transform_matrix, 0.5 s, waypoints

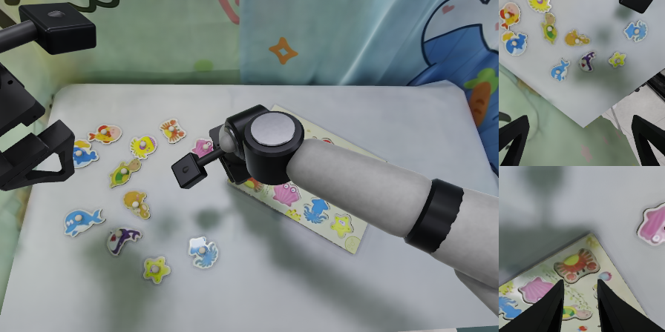R 456 -71 85, -1 -1 -100, 90 43 -1, 28. L 398 148 316, -2 -3 -100, -69 -72 3, 89. Camera 251 -48 607, 37 -7 -93, -5 -100 6
right matrix: -0.427 0.904 -0.007 0.456 0.904 0.426 -0.014 -0.071 -0.010 -0.012 -1.000 0.085; gripper: 0.028
left matrix: 0.720 -0.694 -0.016 0.398 -0.694 -0.719 -0.027 0.148 0.008 0.031 -1.000 0.316; gripper: 0.089

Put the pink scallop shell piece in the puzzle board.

right matrix: -0.637 0.770 0.000 0.534 0.770 0.637 -0.008 -0.005 -0.006 -0.006 -1.000 0.049; gripper: 0.027
